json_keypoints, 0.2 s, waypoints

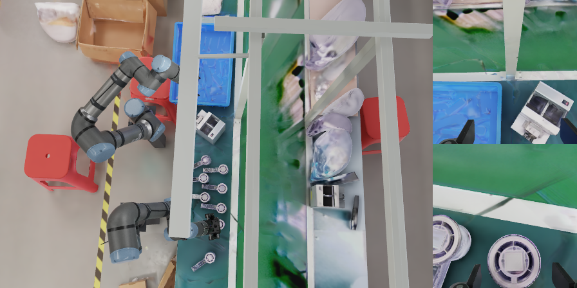R 492 -326 61, 46 9 -88, 20 -98 0, 77. L 371 351 444, 50 0 -87, -1 -100 0, 88. Camera 486 -298 2127, -1 21 -98, 100 4 0
{"right": {"points": [436.8, -337.2, 167.3, 482.4, -278.8, 61.3, 501.8, -373.5, 61.5]}, "left": {"points": [310.5, 350.7, 547.5, 370.2, 297.0, 443.4, 370.9, 404.5, 443.8]}}

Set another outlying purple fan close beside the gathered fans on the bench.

{"right": {"points": [416.2, -340.7, 214.3, 460.6, -277.0, 108.2, 482.2, -382.4, 108.4]}, "left": {"points": [310.5, 350.7, 547.5, 370.2, 297.0, 443.4, 370.9, 404.5, 443.9]}}
